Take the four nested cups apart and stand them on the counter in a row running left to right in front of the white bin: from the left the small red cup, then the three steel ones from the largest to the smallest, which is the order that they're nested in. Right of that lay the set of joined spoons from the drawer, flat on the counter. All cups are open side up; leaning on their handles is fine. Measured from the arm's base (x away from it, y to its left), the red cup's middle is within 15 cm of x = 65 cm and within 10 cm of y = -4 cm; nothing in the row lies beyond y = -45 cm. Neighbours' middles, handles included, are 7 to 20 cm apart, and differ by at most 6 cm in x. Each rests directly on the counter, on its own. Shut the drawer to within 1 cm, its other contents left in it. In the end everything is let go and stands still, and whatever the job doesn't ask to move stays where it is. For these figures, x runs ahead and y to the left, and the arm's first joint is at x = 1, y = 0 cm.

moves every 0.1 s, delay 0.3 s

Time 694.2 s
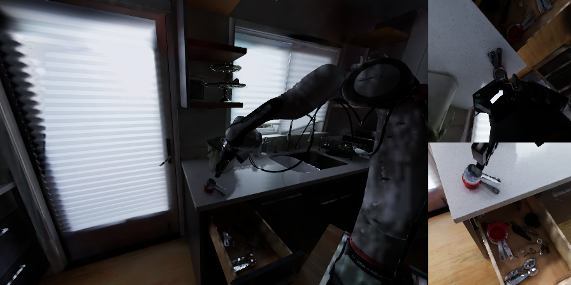C516 R502603428465593502455485412021e601490353

R492503509501498503500
R494502507501498503500
R496501505
R497500504
R497499504
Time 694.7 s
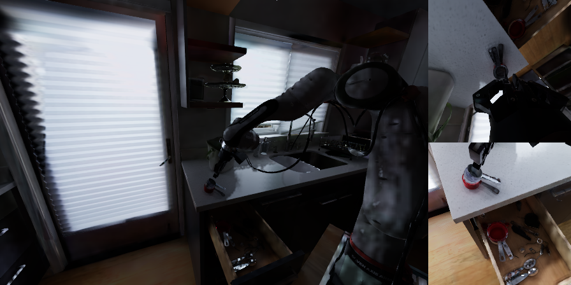C516 R499605430462593502458484411021e599492356

R497499503
R498500503
hold
hold
hold
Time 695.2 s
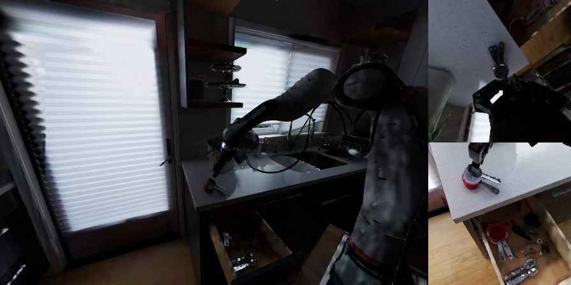C516 R498605431461592502459484410021e599492356

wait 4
R496505499499501499500
R492510499499501498500
R487517499498501497500
R485521500498501496500
R486522500499502495500
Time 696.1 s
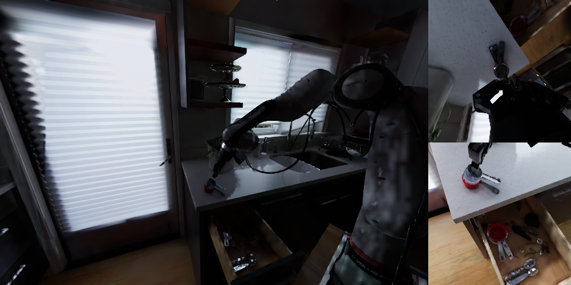C516 R498605431460592502460484410021e598492357

R488518501499502496500
R491515501500502497500
R493512501500502497500
R495511501501502497500
R495510501501502497500
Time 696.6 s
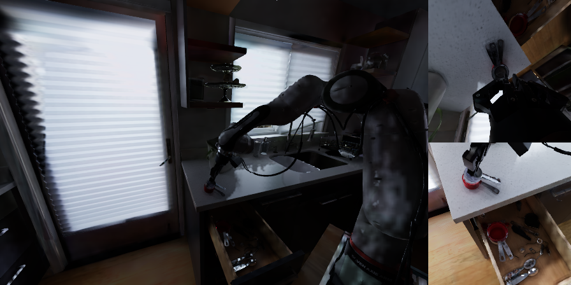C516 R494612431462593499459483410021e595495361

R496510500
R496511500
R497509501
R498506501
R499504501
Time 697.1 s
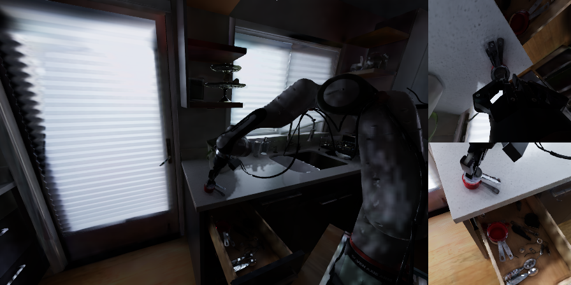C516 R492616431463593499459482410021e592497363

hold
hold
hold
hold
hold
